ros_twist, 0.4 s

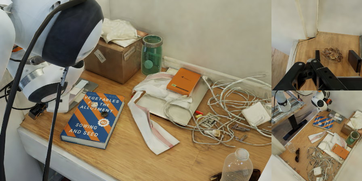R 399 405 21, -18 56 -81, 95 30 0, 55. Camera 116 -314 662, 59 51 -62, 66 -76 0

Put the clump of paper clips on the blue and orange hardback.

twist: {linear: {x: 0.001, y: -0.001, z: 0.001}, angular: {x: 0.00, y: 0.00, z: 0.00}}
gripper: {position: 0.054}
